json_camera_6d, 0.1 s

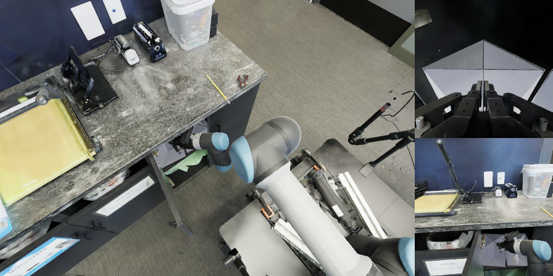R -176 17 1094, -83 1 55, 28 -86 43, 3. Camera 1147, 0 -45 -89
{"arm": {"position": [-0.176, 0.017, 1.094], "rotation": [-0.480, -0.511, -0.713, 0.277, -0.859, 0.430], "gripper": 0.003}}

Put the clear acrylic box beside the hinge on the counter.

{"arm": {"position": [-0.177, 0.012, 1.087], "rotation": [-0.477, -0.509, -0.716, 0.275, -0.861, 0.428], "gripper": 0.000}}
